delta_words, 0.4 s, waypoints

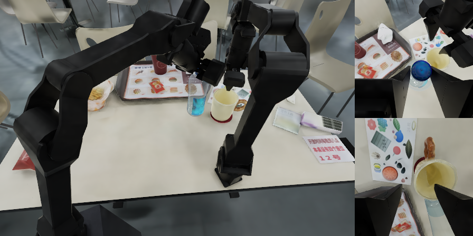R 189 409 495, 0 100 0, -22 0 -98, 55. L 69 330 454, 41 75 52, 78 0 -62, 29. Camera 547, 0 78 63, 100 0 0

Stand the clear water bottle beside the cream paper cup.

R tipaway 0 open 1 L down 11 away 1 close 14
